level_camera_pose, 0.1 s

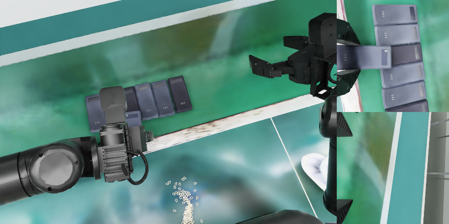R 251 621 416, -42 60 68, 86 2 51, 108. L -92 701 195, -3 95 31, 99 0 12, 47. Camera 743, 0 93 36, 100 0 0
R563655354458560568586502551108 L477675299497595531599500512047

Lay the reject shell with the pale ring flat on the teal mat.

L475675291497595531599500511030
